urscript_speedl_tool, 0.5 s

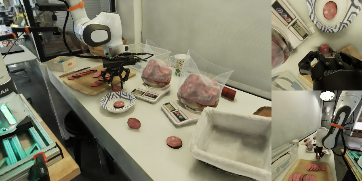R -107 393 782, 0 100 0, -97 0 -23, 46. Camera 416, -2 47 88, 100 3 0

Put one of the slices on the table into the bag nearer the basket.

speedl(in_tool([0.064, -0.070, -0.092, 0.01, 0.00, 0.00]), a=5)
rq_move(240)
